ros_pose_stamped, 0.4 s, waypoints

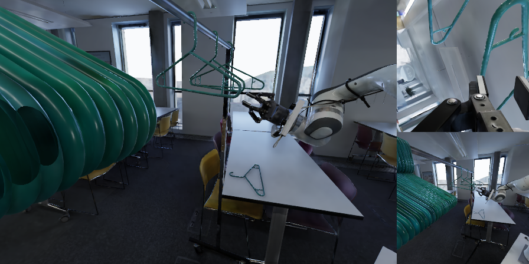R 602 114 611, 59 67 44, -8 -49 87, 31. Camera 138 657 681, 79 -54 -29, -56 -83 1
pose: {position: {x: 0.6020, y: 0.1141, z: 0.6113}, orientation: {x: 0.252, y: 0.466, z: 0.827, w: 0.190}}
gripper: {position: 0.0313}

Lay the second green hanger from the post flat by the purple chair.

pose: {position: {x: 0.6568, y: 0.1702, z: 0.6464}, orientation: {x: 0.255, y: 0.466, z: 0.826, w: 0.186}}
gripper: {position: 0.0316}
